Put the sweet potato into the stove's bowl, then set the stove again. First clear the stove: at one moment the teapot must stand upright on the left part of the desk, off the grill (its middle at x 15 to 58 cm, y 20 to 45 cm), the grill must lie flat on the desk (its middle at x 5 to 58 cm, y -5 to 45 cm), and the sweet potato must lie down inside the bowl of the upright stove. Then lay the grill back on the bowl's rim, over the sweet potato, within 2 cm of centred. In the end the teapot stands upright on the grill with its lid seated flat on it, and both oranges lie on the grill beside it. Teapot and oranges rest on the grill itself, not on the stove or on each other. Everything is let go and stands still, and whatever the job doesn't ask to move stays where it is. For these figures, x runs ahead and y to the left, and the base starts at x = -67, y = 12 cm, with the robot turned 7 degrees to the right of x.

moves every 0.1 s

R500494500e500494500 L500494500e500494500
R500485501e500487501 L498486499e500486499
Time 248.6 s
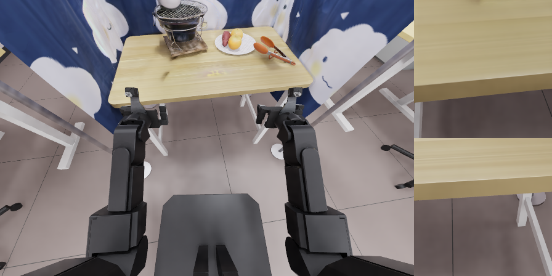C562 R563595336496536593600499504099e579606220 L449596335499538592600499501099e440606218

R500478501e500480501 L499480499e499480500
R500473501e500474501 L499473500e499474500
R500468501e500469501 L499469499e500469500
R500464500e500465500 L499465499e500465499
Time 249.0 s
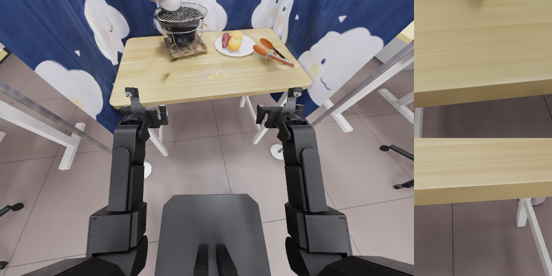C561 R560595337497537593600499503099e575606220 L446596337500539592600499500099e436606220

R500461500e500461500 L499461500e500461499
R500457500e500457499 L499456501e500457499
R500455502e499453498 L499453502e500453499
R499453503e499450498 L499454502e500449497
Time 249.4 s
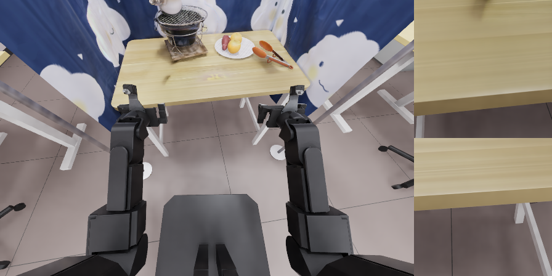C561 R556593333499538592600499502099e570605218 L441593334500540592600499500099e431606219

R499453503e498446496 L500454501e501445495
R498454502e498442494 L501455501e502442493
R498454502e496438492 L501454501e502438491
R497454502e496434490 L500455501e502434489
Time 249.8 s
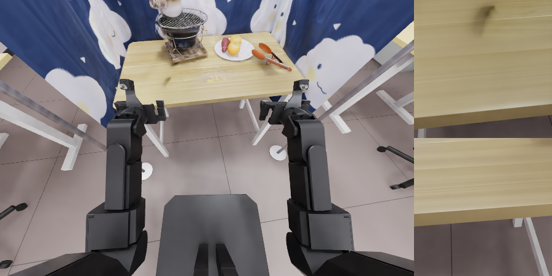C562 R560591336498538592600499502099e576608222 L445592336499540592600499501099e435608222

R498461502e495437488 L500461501e503437487
R498468502e494440486 L500468501e505440485
R498467501e494437485 L500467500e505437484
R498471500e494440485 L500471500e505440485
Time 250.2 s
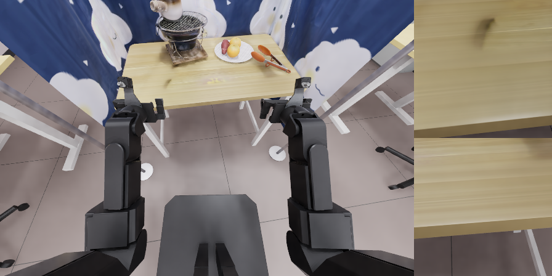C562 R563588337498537593600499502099e579606224 L448588337499539592600500501099e437606224

R498467501e494436485 L500466500e505436485
R498470501e494439485 L500470500e505439484
R498465501e494435485 L500465501e505435484
R498469501e494438485 L500469500e505438485
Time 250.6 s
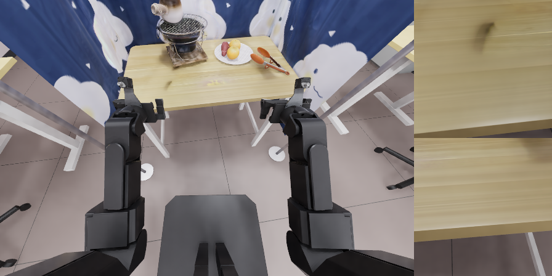C561 R562589338498537593600499502099e578606225 L447589338499539592600500501099e437607226

R498471501e494441485 L500471501e505441484
R498467501e494437485 L500468500e505437484
R499471500e494440485 L500472499e505440484
R498467501e494436485 L500467500e505436484
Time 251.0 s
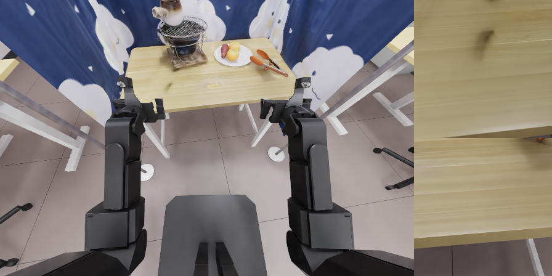C562 R563588337498537593600499503099e579606224 L448589337499539592600500501099e438607224

R499470501e494439485 L500471500e505439485
R498465501e494435485 L500466500e505435484
R499469501e494438485 L500469500e505438485
R498471501e494441485 L500471501e505441484
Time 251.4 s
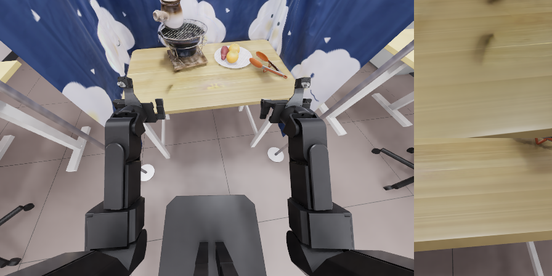C561 R562587338497537593600499503099e579605226 L447587338498539592600500502099e438605225

R498468501e494437485 L500468500e505437484
R499471501e494440485 L500471500e505440484
R498467501e494436485 L500467500e505436484
R499470501e494439485 L500471500e505439484
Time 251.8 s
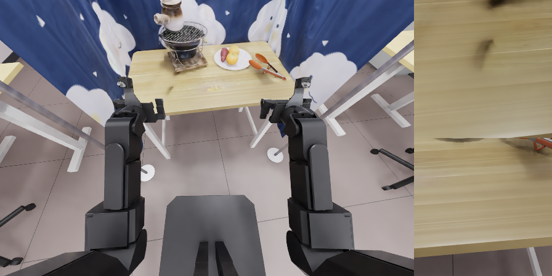C561 R562588339498537593600499502099e578606226 L447588339500539592600500501099e436606227

R498466501e494435485 L500466500e505435484
R499469501e494438485 L500469500e505438484
R498471501e494441485 L500471500e505441484
R498468501e494437485 L500468500e505436484
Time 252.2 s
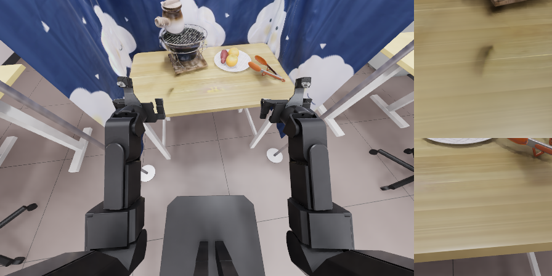C562 R563591338497537593600499503099e580609225 L448591337498539592600500502099e438609224

R499471501e494440485 L500472500e505439484
R498467501e494436485 L500467500e505436484
R499470501e494439485 L500471500e505439484
R498466501e494435485 L500466500e505435484
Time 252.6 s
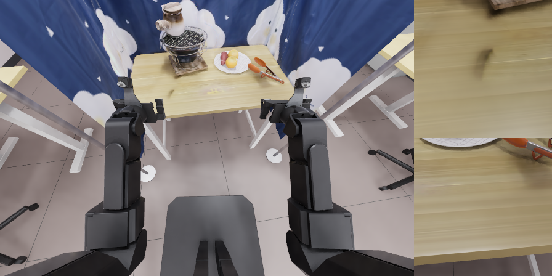C561 R561588338499537593600499502099e576606226 L446589339500539592600500500099e435607227

R499469501e494438485 L500469500e505438484
R498471501e494441485 L500471501e505441484
R499468501e494437485 L500468500e505436484
R499471501e494440485 L500471500e505440485
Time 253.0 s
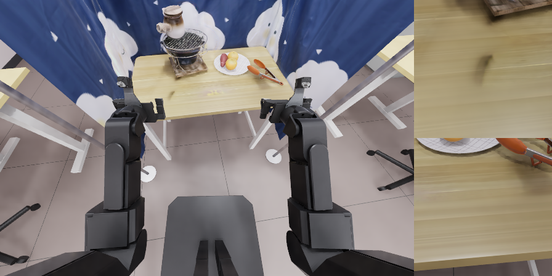C562 R563592337499537593600499502099e579610225 L448592338500538592600500501099e437610225

R499467501e494436485 L500467500e505436484
R499470501e494439485 L500471500e505439484
R498468501e494438485 L500469500e505438484
R499472501e494441485 L500472500e505441484
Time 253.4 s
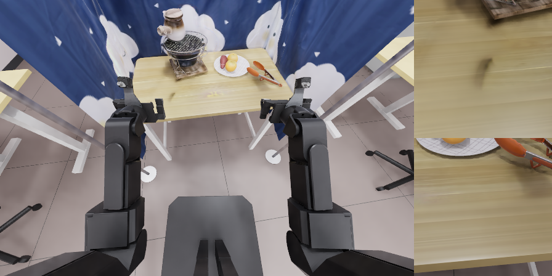C561 R560588338498537593600499503099e577606226 L446588338499539592600500501099e435606225

R498475501e494444485 L500476500e505444484
R499478501e494447485 L500479500e505447484
R499481501e494450486 L500482499e505449485
R499482501e494453488 L499484499e505452486
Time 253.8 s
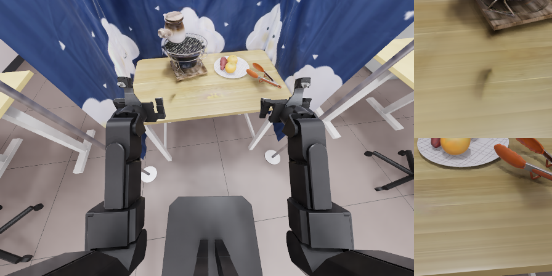C561 R561588340497535594600499503099e577606226 L446588339499537593600500501099e436606225

R499484499e494455488 L499486497e504455485
R499485499e495458488 L499487497e504458486
R499485499e495461489 L500486498e504461488
R499483500e495464492 L501484500e504464492
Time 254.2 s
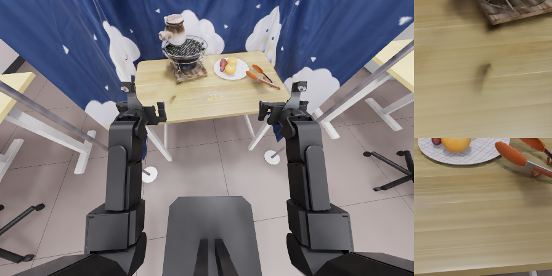C561 R564591341497535593600499504099e580606226 L449592340500538593600500500099e439606225

R499483500e496467493 L501483500e504467493
R500483500e497470494 L501484499e504470494
R500483499e498473495 L500483499e503473495
R500483500e498476496 L499483500e502476497
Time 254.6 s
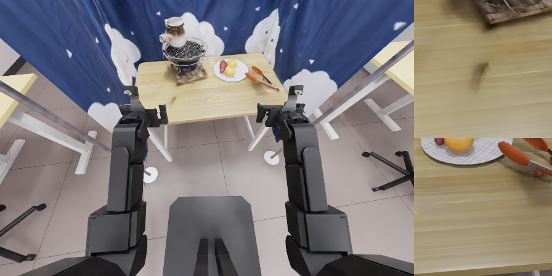C562 R558595337498536593600500503099e573608221 L445596338501538592600499499099e434608222

R501483500e499479498 L499482500e501479498
R501484500e500481499 L499484500e501482499
R501486500e500484499 L499486500e501484499
R501489500e500487499 L499489500e501487499
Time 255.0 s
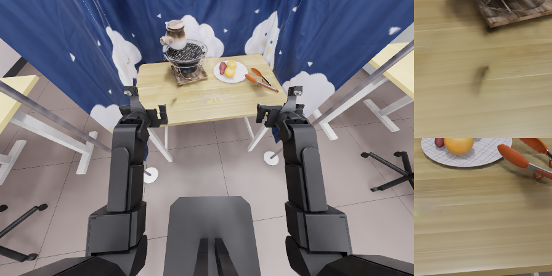C562 R562594337498536593600500503099e576605221 L448595338501538592600499499099e437606222

R501492500 L500492500e500490499
R501495500 L500495500
R501497500 L500498500
R501498500
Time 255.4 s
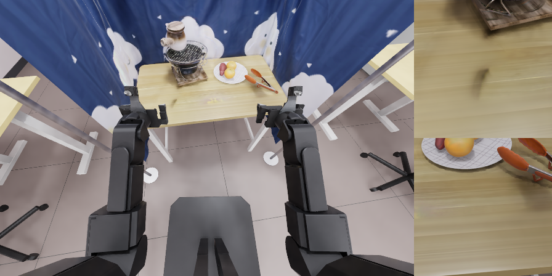C562 R561596339495536593600500505099e578608223 L447597337499538592600499501099e439608221

R501498500
R501498500
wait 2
B505500501
B510500502
B515501503
B519501503
B520501504
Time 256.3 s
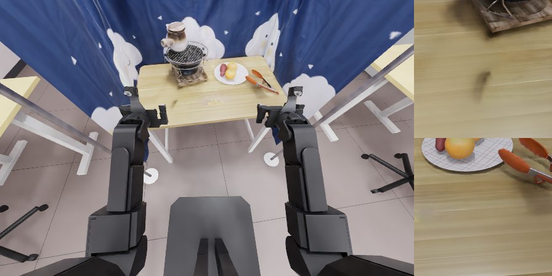C562 R561597337498536593600500503099e576608221 L447597338501538592600499499099e436608221

B521501504
B521502504
B521502503
B520502503
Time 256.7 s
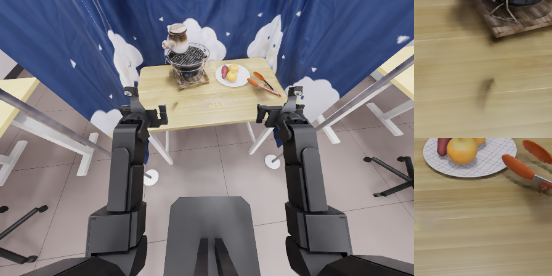C562 R559598338496536593600500504099e575609222 L446598337500538592600499500099e436609221

B520502503
B520502504
B520502504
L500498501 B521502504
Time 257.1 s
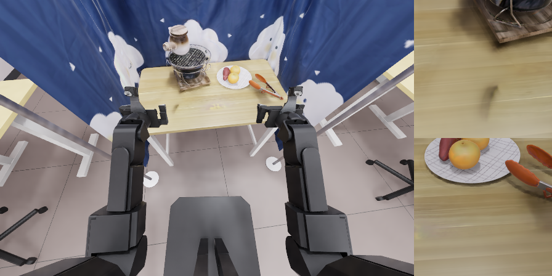C561 R563597340497536593600500504099e579608224 L450598340500538592600499500099e440609223

B521502503
L500498501 B521502503
L500498501 B520502503
B520502504
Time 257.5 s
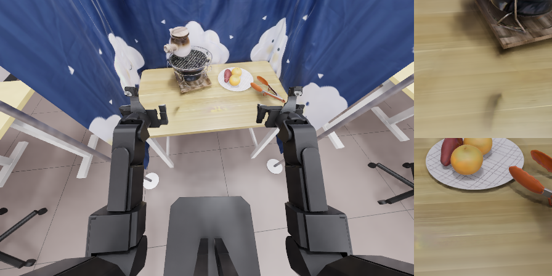C561 R559594339497536593600500504099e575606223 L446595338500538592600499500099e436606222

B520502504
B520503504
B521503503
B521503503
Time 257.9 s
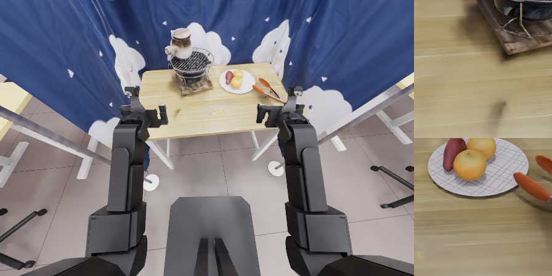C561 R558592335497536593600500503099e573604218 L444593335501538592600499500099e434604218

B521502504
B521502504
B520502504
B520502503
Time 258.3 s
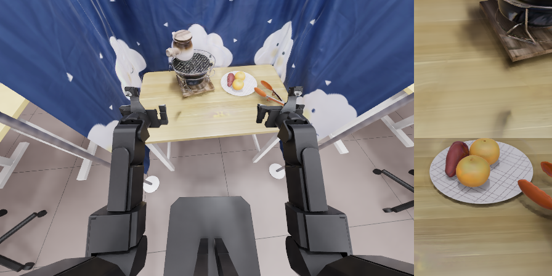C561 R559596338497536593600500503099e575608221 L446597337500538592600499500099e436608221

B520502503
B520502503
B520502504
B521502504
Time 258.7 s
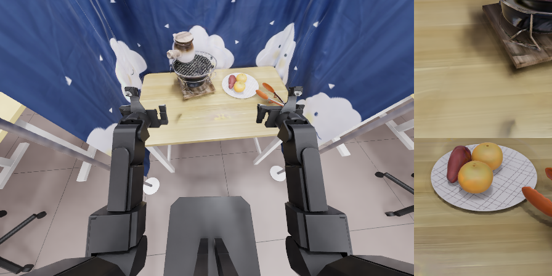C561 R559592342497536593600499504099e574604226 L445593342500538592600499500099e435604226

B521502504
B521502503
B521502503
B520502503
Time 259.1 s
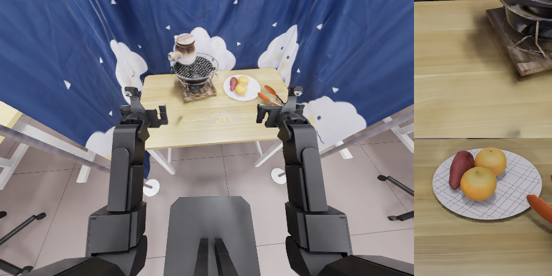C562 R560596341498536593600499503099e575608225 L447597342501538592600499499099e436608225

B520502504
B520502504
B520502504
B521502503
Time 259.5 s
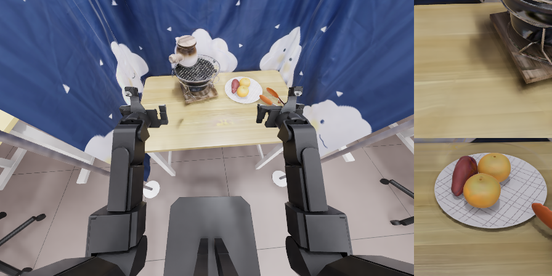C562 R560595339497536593600499504099e576606223 L446596338500538592600499500099e436606222

B521503503
B521503503
B521503503
B520502504
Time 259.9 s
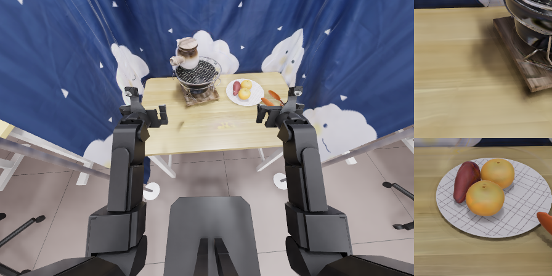C562 R561594338497536593600499504099e577605222 L447595338500538592600499500099e437605221

B520502504
B520502504
B520502503
B520502503
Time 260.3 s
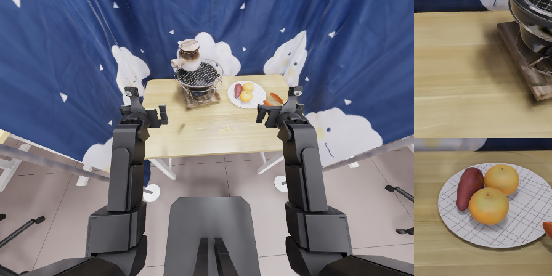C562 R557594336497536593600499503099e573605220 L443595336500538592600499500099e433606219

B521502503
B521502503
B521502504
B521502504
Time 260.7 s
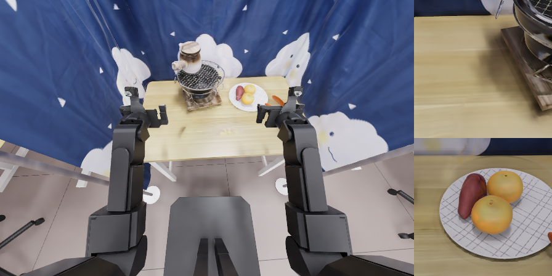C562 R558593339497536593600499504099e574604223 L445594338500538592600499500099e435604222

B520502504
B520502504
B520502503
B520502503
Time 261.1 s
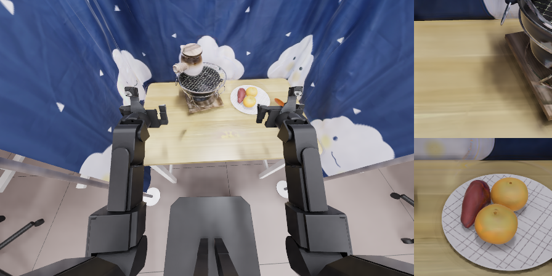C562 R561593338498536593600499502099e575605222 L447595339501538592600499499099e436605223

B521502503
B521502503
B521502504
B521502504
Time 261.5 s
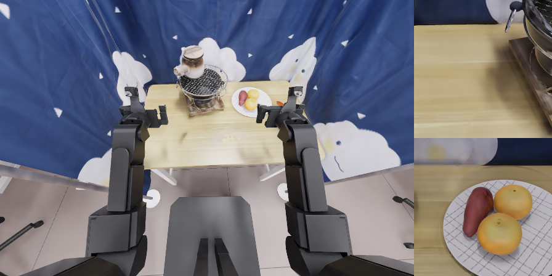C561 R563595339497536593600499503099e578606223 L449596339501538592600499500099e438607223

B520502504
B520502503
B520502503
B520502503
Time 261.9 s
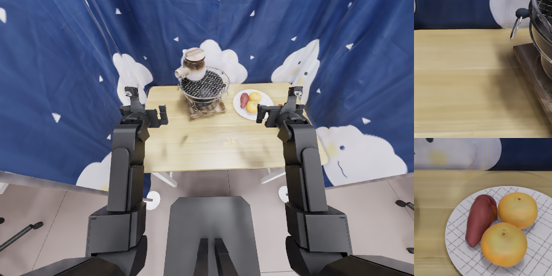C561 R560595337497536593600499503099e575606221 L446596337500538592600499500099e436607221

B521503504
B521503504
B521502504
B521502504
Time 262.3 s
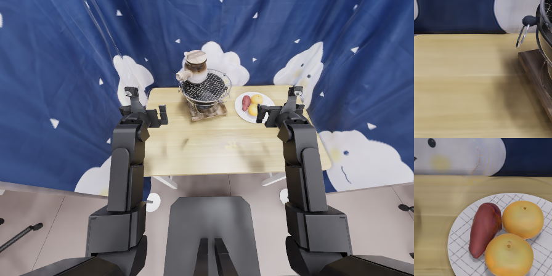C562 R563596337497536593600499503099e579607221 L450597336500538592600499500099e439607220

B520502503
B520502503
B520502503
B520502503
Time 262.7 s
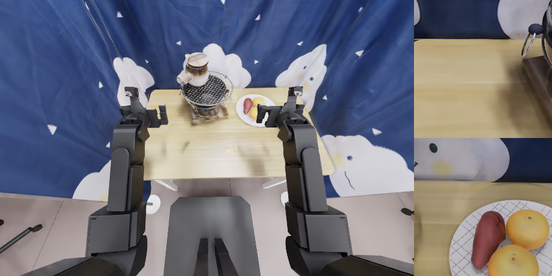C562 R562596333497536593600499503099e578608217 L449598333500538592600499500099e438608217

B520502504
B521502504
B521502504
B521502503
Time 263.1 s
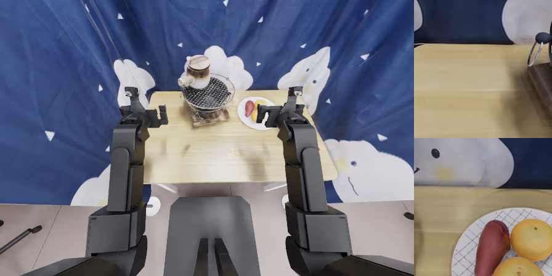C562 R561595339497536593600499503099e577606223 L447596338500538592600499500099e437607222

B521502503
B520502503
B520502504
B520502504
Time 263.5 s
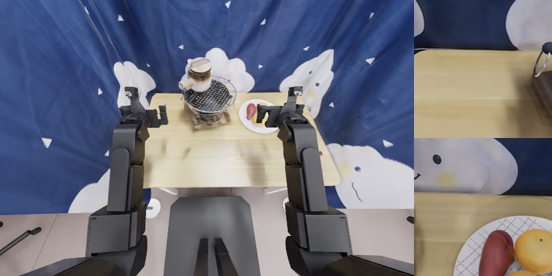C562 R561599337497536593600499503099e576611221 L447600337500538592600499500099e437611220

B520502504
B521502504
B521502503
B521502503
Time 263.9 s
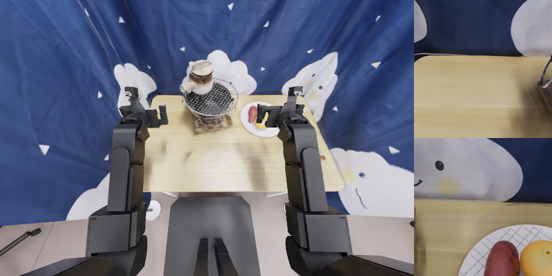C562 R561596337497536593600499504099e577607221 L448597336500538592600499500099e438608220

B516502502
B511502501
B506501501
hold
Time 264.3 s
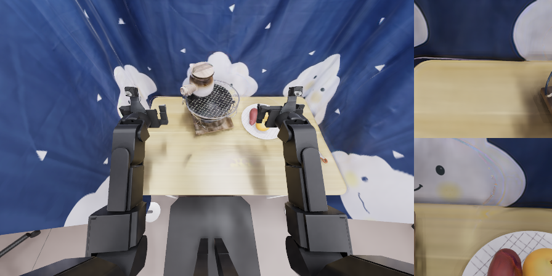C562 R561595338497536593600499503099e576606221 L447596337501538592600499500099e437607221

hold
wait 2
L501498500501500499500e500499500
L505494502503501497500e501499501
L510490505505502494500e501499503
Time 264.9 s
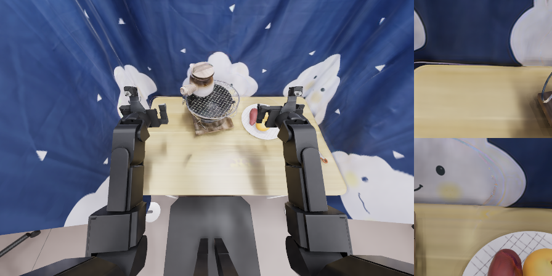C562 R561595338497536593600499503099e576606221 L448595338501537593600498499099e437607221

L513484508508502491500e501499506
L519479511511503488500e502499509
L522475512512503485500e503500511
L523473512513503482500e505500512
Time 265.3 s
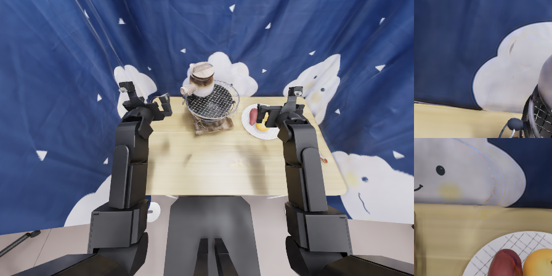C562 R561595338497536593600499503099e576606221 L454586342510518598597478494099e437607224

L523469512515502480500e506500513
L521469511514501478500e506500514
L520469511514501477500e506499515
L516470510514499476500e506499516
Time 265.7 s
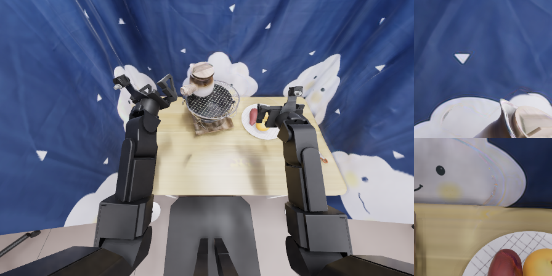C562 R561595338497536593600499503099e576606221 L460572346512491599584448485099e438607229

L513474509512498474500e507499517
L511478509509498473500e507498517
L509482509507496472500e507498518
L507486509506495473500e507497519
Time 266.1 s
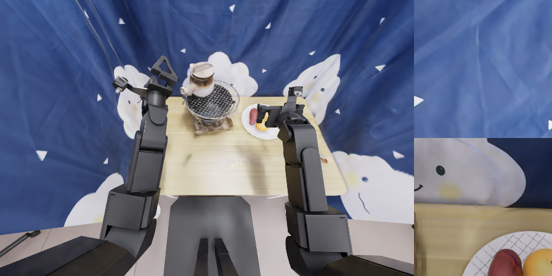C562 R561595338497536593600499503099e576606221 L462564350497474597557420480099e440606236

L509494508503495474500e508497518
L508502508499494474500e508497518
L512507508496494476500e508496519
L514511507494494478500e508496519
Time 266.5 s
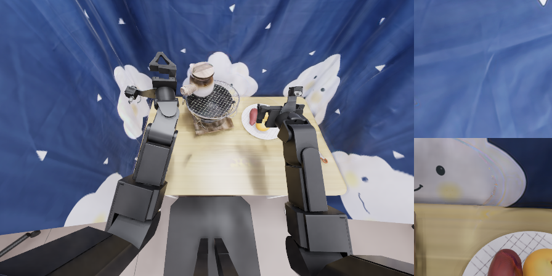C562 R561595338497536593600499503099e576606221 L463566353477481595524404487099e442605243

L518514505492495480500e508496518
L520518503490495482500e508495517
L522518501489496485500e508495517
L524518499488497488500e508495517
